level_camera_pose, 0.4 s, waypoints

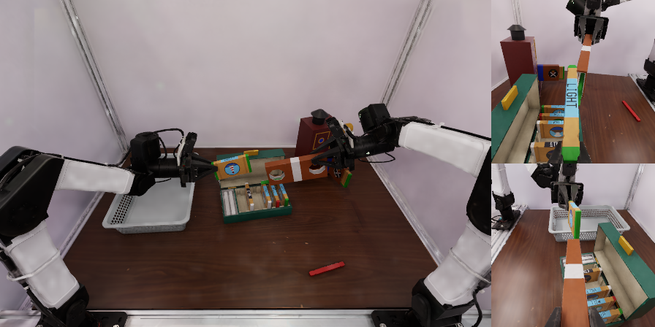R 195 400 515, -95 31 4, 3 -3 100, 21. L -95 438 517, 99 8 12, 13 -5 -99, 12. Camera 659, 0 63 77, 100 0 0
R549600379405531504503497600021 L476610379599508512513495401012

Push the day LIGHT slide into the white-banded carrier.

R548598378404526499499501600000 L482612378600505503503500400000
